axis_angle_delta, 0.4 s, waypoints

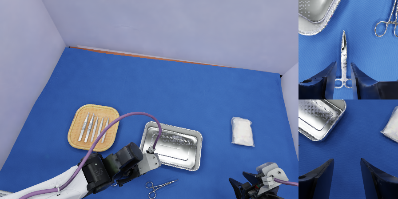R 223 -271 159, 74 43 -51, 52 -85 3, 44. L 192 75 50, 21 -37 -91, -87 -50 0, 23. Camera 143 -1 749, 45 7 -89, 17 -99 0

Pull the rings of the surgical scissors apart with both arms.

right position: -3.7 8.9 -3.5; rotation: 0.16 0.42 -0.90 4.1; gripper: 4.3
left position: -0.9 2.6 0.5; rotation: 0.13 0.34 0.93 27.9; gripper: 2.9
